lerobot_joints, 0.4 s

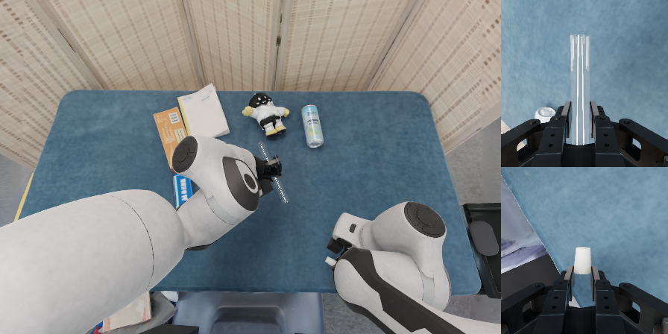R joints 34 -19 -42 -169 -7 144 -105, 287 -240 93, -16 16 -97, 86 -47 -21, 18. L joints -3 10 -28 -135 -65 163 142, 501 -52 161, 23 -53 -82, -33 75 -57, 19. Camera 217 -11 868, 40 3 -92, 6 -100 0
{"right_j1.pos": 34.1, "right_j2.pos": -18.8, "right_j3.pos": -42.1, "right_j4.pos": -168.6, "right_j5.pos": -7.3, "right_j6.pos": 143.9, "right_j7.pos": -105.4, "right_grip.pos": 21, "left_j1.pos": -2.5, "left_j2.pos": 10.2, "left_j3.pos": -27.9, "left_j4.pos": -134.9, "left_j5.pos": -65.1, "left_j6.pos": 162.7, "left_j7.pos": 142.1, "left_grip.pos": 22}

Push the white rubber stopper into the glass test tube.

{"right_j1.pos": 42.8, "right_j2.pos": -19.0, "right_j3.pos": -44.5, "right_j4.pos": -157.5, "right_j5.pos": 18.6, "right_j6.pos": 130.8, "right_j7.pos": -91.0, "right_grip.pos": 0, "left_j1.pos": -2.7, "left_j2.pos": 9.3, "left_j3.pos": -28.4, "left_j4.pos": -135.9, "left_j5.pos": -66.1, "left_j6.pos": 162.9, "left_j7.pos": 142.4, "left_grip.pos": 0}
